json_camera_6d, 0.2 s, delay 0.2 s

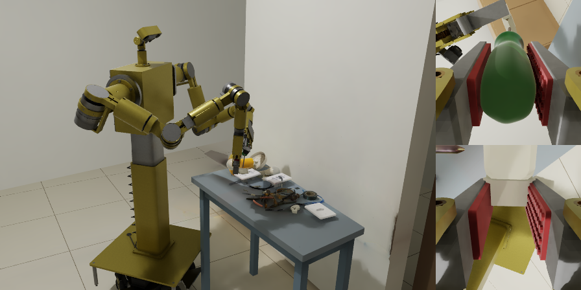R 78 103 1750, -4 81 58, -12 57 -81, 23. L 129 13 1896, -12 56 -82, 33 80 49, 24. Camera 873, 0 -94 -34
{"right": {"position": [0.078, 0.103, 1.750], "rotation": [0.992, 0.103, -0.075, -0.120, 0.572, -0.811], "gripper": 0.023}, "left": {"position": [0.129, 0.013, 1.896], "rotation": [-0.935, 0.217, 0.280, 0.334, 0.802, 0.494], "gripper": 0.024}}

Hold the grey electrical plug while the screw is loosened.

{"right": {"position": [0.078, 0.103, 1.750], "rotation": [0.992, 0.103, -0.075, -0.120, 0.572, -0.811], "gripper": 0.000}, "left": {"position": [0.125, 0.013, 1.897], "rotation": [-0.928, 0.236, 0.288, 0.354, 0.800, 0.484], "gripper": 0.000}}
